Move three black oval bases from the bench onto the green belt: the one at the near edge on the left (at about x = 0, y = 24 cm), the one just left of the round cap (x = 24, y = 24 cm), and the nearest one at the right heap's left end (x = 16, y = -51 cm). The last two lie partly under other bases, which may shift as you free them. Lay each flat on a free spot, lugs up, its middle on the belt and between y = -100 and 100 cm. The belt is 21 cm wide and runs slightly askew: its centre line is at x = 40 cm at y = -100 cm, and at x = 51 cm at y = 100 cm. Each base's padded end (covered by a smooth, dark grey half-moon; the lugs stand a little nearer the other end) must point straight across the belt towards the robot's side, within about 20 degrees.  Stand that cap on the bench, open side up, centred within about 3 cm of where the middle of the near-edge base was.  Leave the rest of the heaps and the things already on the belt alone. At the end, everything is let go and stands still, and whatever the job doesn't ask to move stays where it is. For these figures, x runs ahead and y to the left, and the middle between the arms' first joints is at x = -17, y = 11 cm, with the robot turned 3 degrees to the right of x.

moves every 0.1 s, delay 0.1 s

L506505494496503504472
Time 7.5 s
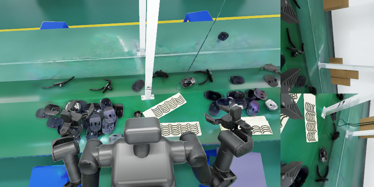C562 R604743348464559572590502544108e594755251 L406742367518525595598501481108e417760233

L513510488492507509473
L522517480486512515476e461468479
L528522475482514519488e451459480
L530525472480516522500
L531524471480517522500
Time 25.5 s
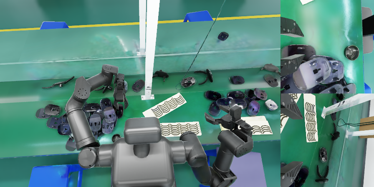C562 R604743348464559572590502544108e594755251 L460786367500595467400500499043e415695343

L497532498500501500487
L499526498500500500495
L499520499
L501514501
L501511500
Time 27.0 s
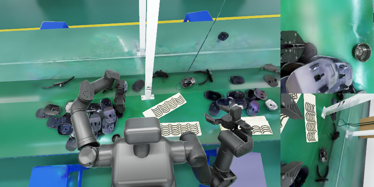C562 R604743348464559572590502544108e594755251 L458801366500595468400500500006e418704344

L517500508
L533499516
L535499516
L525500514
L516501509
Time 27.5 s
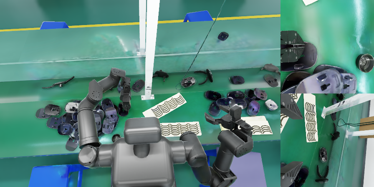C562 R604743348464559572590502544108e594755251 L470800371500595468400500500006e428707346

L512501505e512515499
L504500503e504511499
L504501500
hold
hold
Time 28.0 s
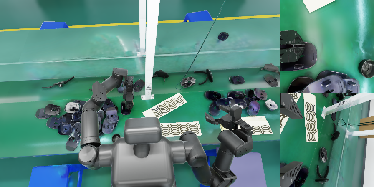C562 R604743348464559572590502544108e594755251 L474800373500595468400500500006e432711346

hold
L500486500500498500494
L501473500500495500494
L500452502500492500494
L500439501500489500494
L491438504501481500494
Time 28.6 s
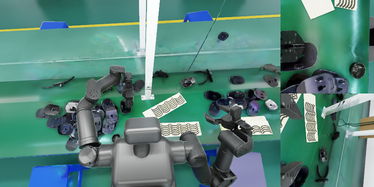C562 R604743348464559572590502544108e594755251 L475787373504594467401500490006e424702345

L483442504501474500494
L471463504501467501494
L466480505501463501494
L460491503499462501494e448489464
L461491504500462500494e453493462
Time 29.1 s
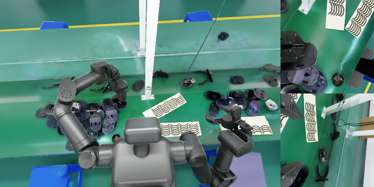C562 R604743348464559572590502544108e594755251 L462768376521595475422500437006e400684334

L463492505500462499494
L462492506500462500494
L458495508500462501494
L455495510500463501494
L451498514500462500494
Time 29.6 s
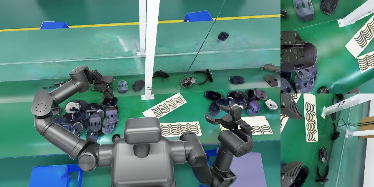C562 R604743348464559572590502544108e594755251 L442765382532595495484500401006e380682316

L449499518500461500494
L445502521500461500494
L443502523500462500494
L440503525500461500494
L439504526500461500494
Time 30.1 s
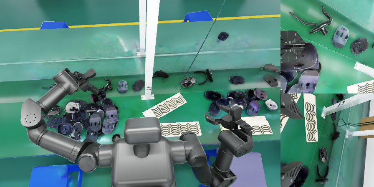C562 R604743348464559572590502544108e594755251 L411766395526595519559500419006e374685307

L438505526500461500494
L438505526500461500494
L439506526500461500494
L438507526500461500494
L443521524499467500494
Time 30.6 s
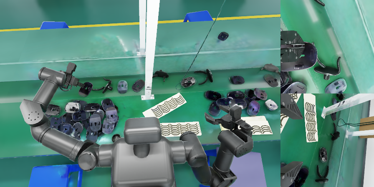C562 R604743348464559572590502544108e594755251 L383769409509594532596500472006e376688312

L449534522499472500494
L464549515499482500494
L476557509500492500494
L487551504
L490541501
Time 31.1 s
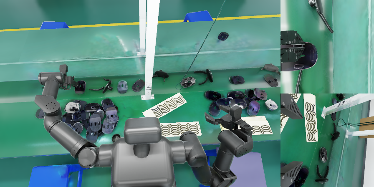C562 R604743348464559572590502544108e594755251 L364788419499594533600499505006e385698324

L494527502
L495522500
L496515501
L497511501
L498505500
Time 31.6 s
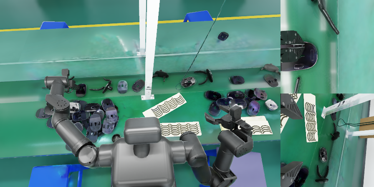C562 R604743348464559572590502544108e594755251 L362800420499594533600499506006e390706329

L499502499
hold
hold
hold
R501501505494502503480 L500499501500500500520
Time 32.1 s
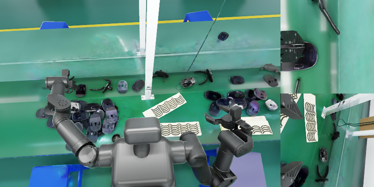C562 R604743348464559572590502544108e595754251 L362801420498595532600500506006e391707329

R503501509489504507480 L500499501500500500520
R507505516485503510484 L500500500500500500517
R504503512487505507493 L500500500500500500507
R503503514482510508500e560407486
R510518520479522507500e556405483 L500488496
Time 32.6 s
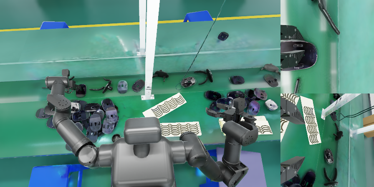C562 R606745353459565564590520538088e608745257 L362801420498595533600500506025e390706328

R519529525476534507500e555395480 L501475492
R522542524483543501500e537415466 L504457484
R528553522490552495500e517439456 L509446478
R535564518496560489500e499463448 L513444470
R541576512500565485500e483484444 L517447465
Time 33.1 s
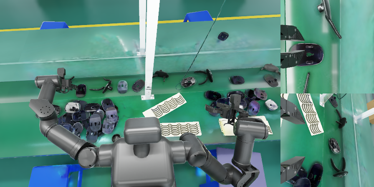C562 R613758362472571565596520520088e613737253 L362785410497595531600501507025e378697316

R541580506503565484500e476493444 L515457467
R537581501504562484500e473498448 L513464474
R528574488502553489500e478496457 L509476483
R519566476499541494500e480500469 L505485490
R505547475497524499500e486502482 L503493496
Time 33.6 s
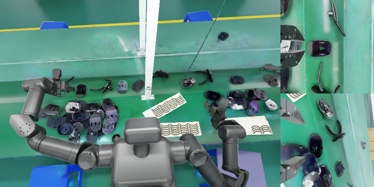C562 R628777370528564572593501463088e605741245 L366768396498595532600500506025e369692299

R491522489497504502500 L501497499
R498501500
hold
hold
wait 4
R505505507500500500460
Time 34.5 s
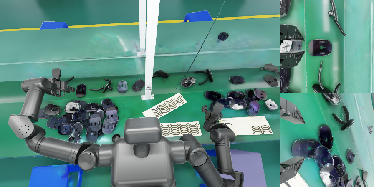C562 R628785366536566566588500452088e602742241 L367766395498595533600500506025e368692298

R510510513500500500460
R513514516500500500460
R513515518500500500465
R514519521500501500477
R514521523500501500487
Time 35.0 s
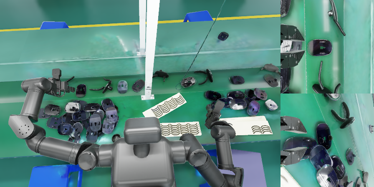C562 R634791373536566566588500452036e605743247 L367766395498595533600500506025e368692298

R510519519
R507515515
R505511511
R504508508
R502504504
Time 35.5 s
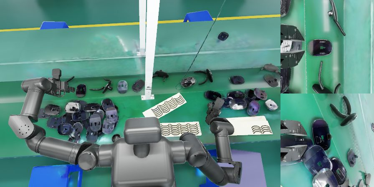C562 R638799380536566566587500452027e607746255 L367766395498595533600500506025e368692298

R500502501
R500500500
hold
R500500500500500500473
R500500500500500500473
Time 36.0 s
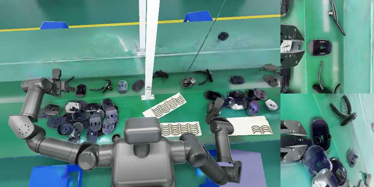C562 R638799381536566566587500452023e607746255 L367766395498595533600500506025e368692298

R500500500500500500482
R500500500500500500495
R500500500500500500495
R500500500500500500495
R482500487
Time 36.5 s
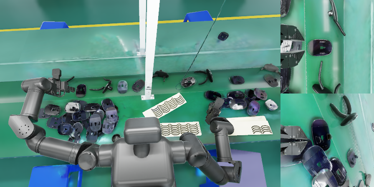C562 R638799381536566566588500452006e606746255 L367766395498595533600500506025e368692298

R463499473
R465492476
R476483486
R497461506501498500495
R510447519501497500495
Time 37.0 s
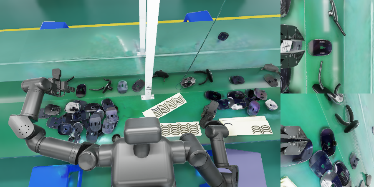C562 R625794373535567566588501452006e604746249 L367766395498595533600500506025e368692298

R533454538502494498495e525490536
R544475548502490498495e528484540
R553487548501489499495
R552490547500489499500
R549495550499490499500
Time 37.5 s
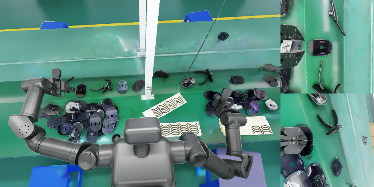C562 R643780393523565572595501468000e616738264 L367766395498595533600500506025e368692298

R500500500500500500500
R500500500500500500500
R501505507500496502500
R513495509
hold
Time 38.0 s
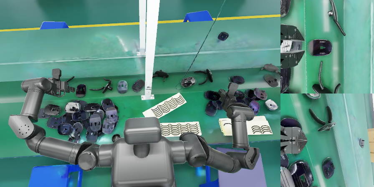C562 R650779401519565574597501474000e622731271 L367766395498595533600500506025e368692298

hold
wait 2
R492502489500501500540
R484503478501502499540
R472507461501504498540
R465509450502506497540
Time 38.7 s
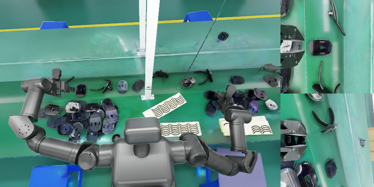C562 R646780395522564573596500471032e618735265 L367766395498595533600500506025e368692298

R459510445502506498540
R459510444502506498539
R465508452502505498524e460512451
R468509458501504498512e462507458
R478506472
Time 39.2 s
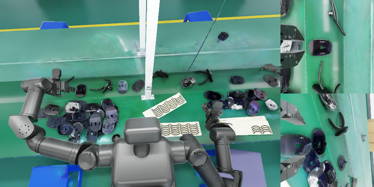C562 R627784370533560573592496461086e601743241 L367766395498595533600500506025e368692298

R485505482
R494501492
R497501497
hold
hold
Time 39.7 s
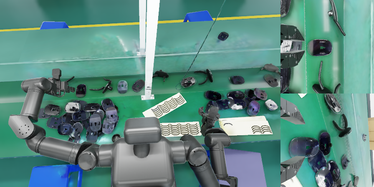C562 R622785364535559573592496460087e595743234 L367766395498595533600500506025e368692298

R503505506501501500460
R506510512501501500460
R507514518501501500460
R509515521501501500469
R509517523501500501481
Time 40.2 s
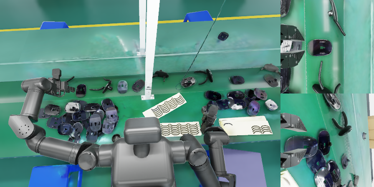C562 R625790369536558573591496458045e595746239 L367766395498595533600500506025e368692298

R510517524501500500490
R508514519
R505510515
R504507511
R503505509
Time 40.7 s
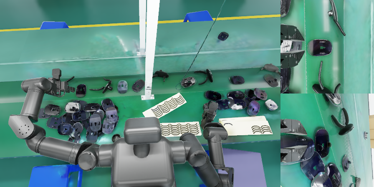C562 R629797378536558573591496458031e598750247 L367766395498595533600500506025e368692298

R501503505
hold
hold
hold
R500499500500499500469
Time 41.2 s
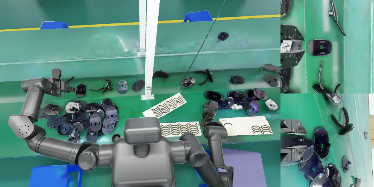C562 R630798380536558573591496458031e598750249 L367766395498595533600500506025e368692298

R500499500500500500469
R501500499500500500479
R500500500500500500495
R500500500500500500495
R500500500500500500495
R499487500
R499475500499499501495
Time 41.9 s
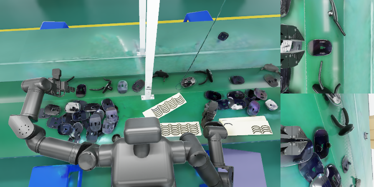C562 R630797380536558573591496458006e599750249 L367766395498595533600500506025e368692298

R508458510499496500495
R517450518499493500495
R533460533500492500495
R545479542499492500495e531481542
R547490546498492501495e529478547
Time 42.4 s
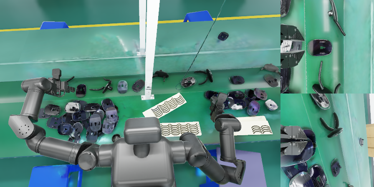C562 R637781388526561575595498469006e610743259 L367766395498595533600500506025e368692298

R545491548499492501495
R539498551498492501495
R534505553497492501495
R526511557498493500495
R520514557498495500495
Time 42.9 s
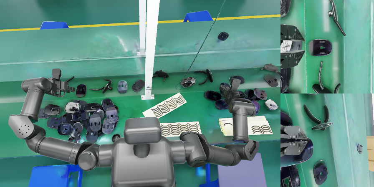C562 R658782417511564576599500486006e621729287 L367766395498595533600500506025e368692298

R510509535498497500495
R507511533500498500495e482504543
R507521540500497500495
R498529533
R495520524
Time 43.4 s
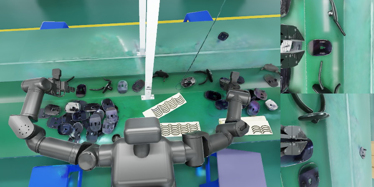C562 R663792432507567574600500491006e615727311 L367766395498595533600500506025e368692298

R498516513
R497515508
R499510506
R499508505
R499503503
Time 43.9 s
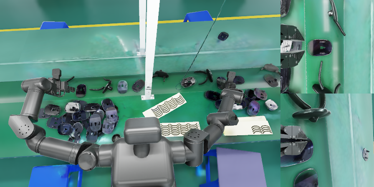C562 R663800438507566575600500491006e606726326 L367766395498595533600500506025e368692298

R498501502
R498501500
R498501500
hold
hold
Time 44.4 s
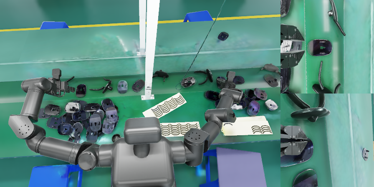C562 R663800438507566575600500491006e603723330 L367766395498595533600500506025e368692298

hold
hold
R500501500500500500519
R500501500500500500519
R500501500500500500516
R501499500500500500506
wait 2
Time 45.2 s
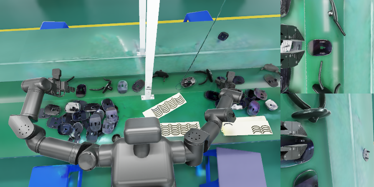C562 R662800438506566575600500491023e604723329 L367766395498595533600500506025e368692298

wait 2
R501491497
R500489496
R502484490
R499471482
R501455475
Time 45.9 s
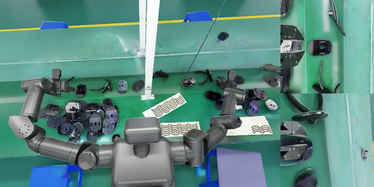C562 R662795436506566575600502490023e611726318 L367766395498595533600500506025e368692298

R502460475
R501471478
R500483484
R501488490e505499488
R500496495e501503495
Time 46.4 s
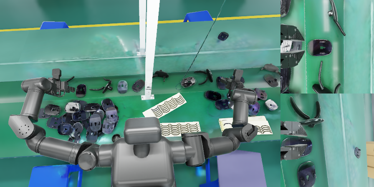C562 R662778426507566575600500491023e622722302 L367766395498595533600500506025e368692298

R499498499
hold
hold
hold
hold
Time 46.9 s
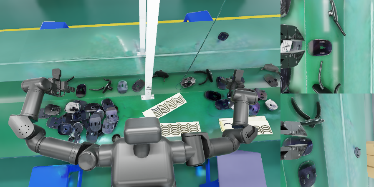C562 R662778426507566575600500491023e622723301 L367766395498595533600500506025e368692298

hold
hold
hold
hold
hold
